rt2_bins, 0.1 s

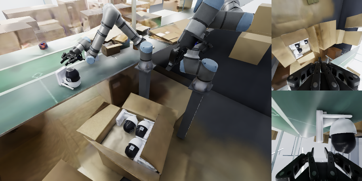R 571 -708 174, 95 13 -28, -18 97 -16, 44. L 505 150 403, 50 -26 -82, 84 -8 54, 0. Camera 1049 344 756, -61 -43 -66, -57 82 0

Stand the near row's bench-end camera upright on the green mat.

0 131 134 132 131 130 128 126 128 128 128 128 128 128 255
